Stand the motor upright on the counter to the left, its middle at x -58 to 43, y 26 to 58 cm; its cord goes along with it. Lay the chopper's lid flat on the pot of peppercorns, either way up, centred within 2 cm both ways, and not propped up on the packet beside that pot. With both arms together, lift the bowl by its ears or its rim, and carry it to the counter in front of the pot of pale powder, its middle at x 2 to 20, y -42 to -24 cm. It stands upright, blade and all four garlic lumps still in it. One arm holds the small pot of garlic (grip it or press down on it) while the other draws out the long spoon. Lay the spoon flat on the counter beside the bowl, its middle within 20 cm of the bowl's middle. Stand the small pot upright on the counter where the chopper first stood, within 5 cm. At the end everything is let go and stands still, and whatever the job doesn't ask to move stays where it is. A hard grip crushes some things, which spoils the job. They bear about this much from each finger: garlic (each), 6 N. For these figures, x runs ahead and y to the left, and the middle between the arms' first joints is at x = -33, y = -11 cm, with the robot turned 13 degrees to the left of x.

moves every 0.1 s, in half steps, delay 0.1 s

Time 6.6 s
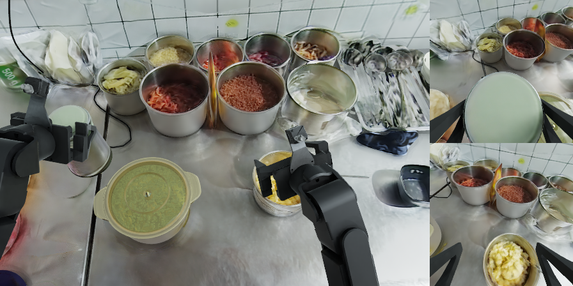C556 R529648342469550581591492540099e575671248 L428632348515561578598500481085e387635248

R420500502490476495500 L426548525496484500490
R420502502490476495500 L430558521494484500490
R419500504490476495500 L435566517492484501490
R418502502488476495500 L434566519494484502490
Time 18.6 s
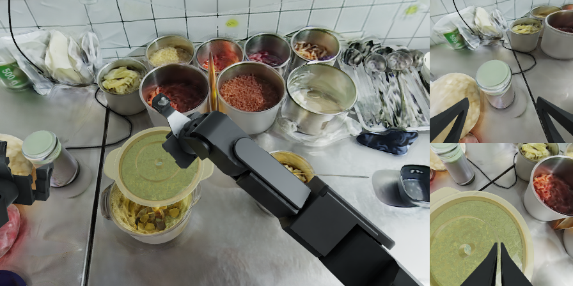C556 R475653352449576540562501578004e565643298 L398658342502547588599513491090e383635223

R568512555498532496496 L511506487515524517500
R564508557498532498496 L507510486513522517494
R566504561498534498496 L507514486513522515500
R572510563496536498496 L509518487513522517494
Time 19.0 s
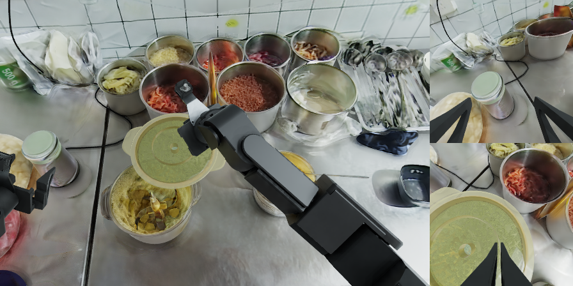C556 R485653361458576550577501564004e568643298 L402655341514534593593527476083e380631220

R572512563496534496496 L511522485511522517500
R574512563498534496496 L511520485511522515493
R574512563498536496496 L509520487511522517495
R574514561496536498496 L509520487511522517494
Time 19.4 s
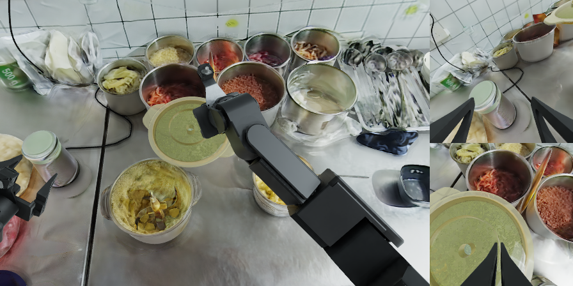C556 R495652371470576558589501546004e568642299 L405655338527524593584542465075e378628219

R570514561496534498496 L511520487513522515500
R570510561496534498496e503478518 L511520487513522515494
R566510557496534498496e499476520 L511522487511522515500
R564508557496534496496 L509518487513522517494
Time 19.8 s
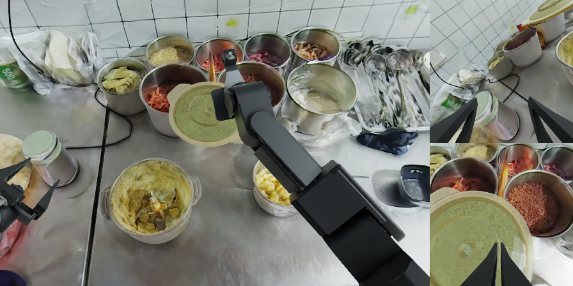C556 R507652382483576563597501524004e568639301 L409655336541516590571556458067e377626219

R564514555496534498496 L509512489513522517500
R560518556496530500496 L509510493513522517494
R564518557496528498496 L508506495515522517500
R566526557494524498496 L508506497515522515493
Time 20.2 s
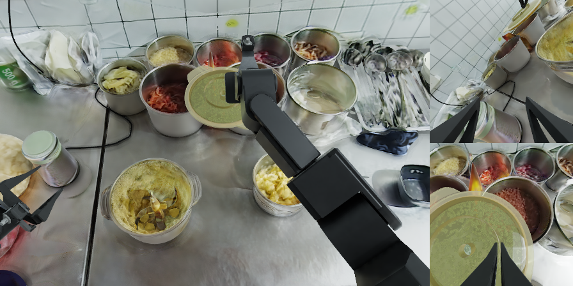C556 R516652392496576565600501505004e566634305 L413656332555511583555569454060e376624220

R562530557494520498496 L511508493515522515495
R560540554494514498496 L508508495517522515494
R556546552494508500496 L508508495515522517500
R555550546492506499496 L508508497513520515494
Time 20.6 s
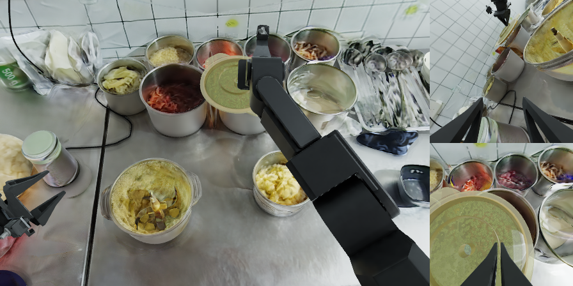C556 R525654404502575566600500496004e564629308 L416656330568508573539581455052e376623223

R553550540492506497496 L508504497513518513500
R540542527492506499496 L502506498509512511500
R527544512492506499496 L502508500507512509500
R518546503494504500496 L504508498507512511500
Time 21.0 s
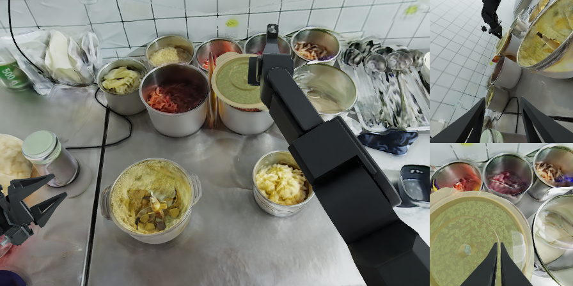C556 R532660411504576565600500494004e563625311 L418656328576507564526588459047e376623225

R512546497494502500496 L502506502507510509500
R512540497494502500496 L504506500506508506500
R512536497494502502496 L500506504504504504500
R514536497494504502496 L504506502504506504493
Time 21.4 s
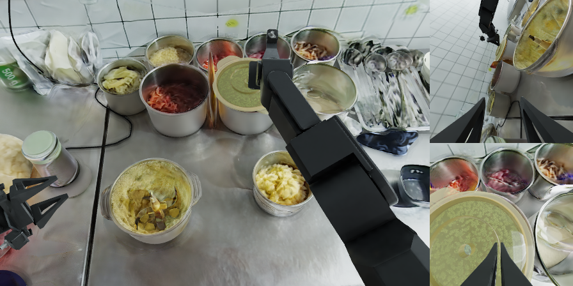C556 R532664412504576565600499494004e562624311 L419656327580508559518591463047e376623226

R516530501 L504506500504508506493
R516534499 L506506500506508506500
R518536499494502500496 L504506502506508506500
R518536495494502500496 L502506504
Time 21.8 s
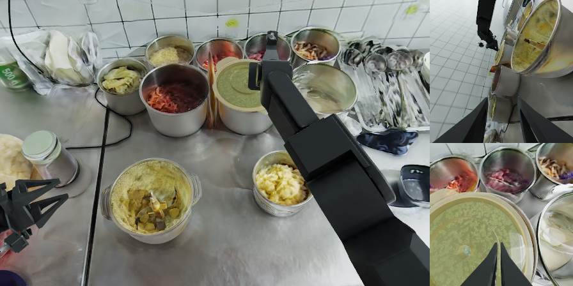C556 R532666414503575566600500495004e561623312 L421657326583509554512593466040e376622227

R519534491492504499496 L500506506
R519534489492504499496 L500506504
R517532489492504497496 L500506504
R517532489492504497496 L500506504
